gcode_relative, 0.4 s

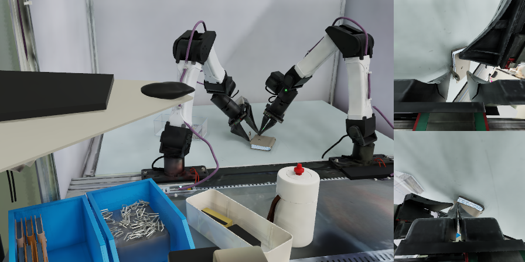R 270 -50 33, 18 46 -87, -43 -75 -49, 0. L 242 -6 39, -11 -72 -68, -34 -62 71, 40. Camera -1033 393 534, 93 -14 -35, -15 -99 0

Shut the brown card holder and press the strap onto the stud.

T1 G91 G1 X-0.1 Y-0.4 Z0.7 A0.0 B0.0 C-0.2 S0.0
T2 G91 G1 X-0.1 Y-1.0 Z-0.5 A0.0 B-0.2 C-0.2 S40.2
